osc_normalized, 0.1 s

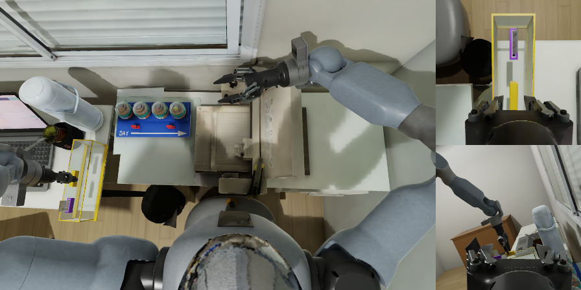R 443 41 361, -24 97 -6, 90 20 -38, 73. L 215 578 129, 0 0 -100, 4 100 0, 35. Camera 145 9 1002, 22 5 -97, 1 -100 -5

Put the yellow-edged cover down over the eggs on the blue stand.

[0.000, 0.000, 0.000, 0.000, 0.000, 0.000, -0.44, 0.004, -0.001, -0.014, 0.000, 0.000, 0.000, 0.34]
